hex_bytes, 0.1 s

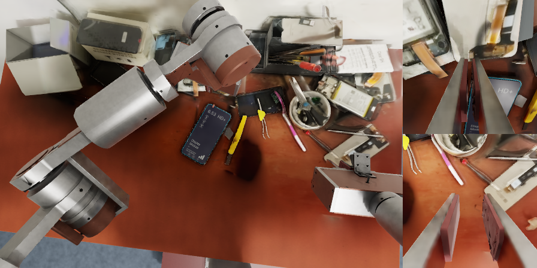R 249 519 -11, 3 94 35, 100 0 -10, 20. L -25 599 200, -1 100 0, 92 1 -39, 3. Camera 661, -8 99 12, 100 8 0

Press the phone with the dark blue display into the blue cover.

800800800800800800C698297F78048007FB7DBFA1
